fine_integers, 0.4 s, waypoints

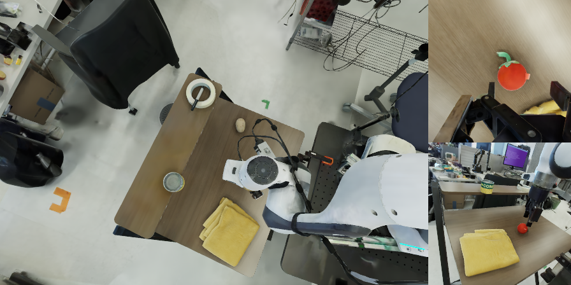R 554 74 78, -2 0 -100, -79 61 2, 77. Camera 643 166 949, 9 -21 -97, -92 -38 0
55419,7375,7811,13800,-28034,-179,7676

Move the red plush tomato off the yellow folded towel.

56277,7132,2499,14417,-27935,15,7633
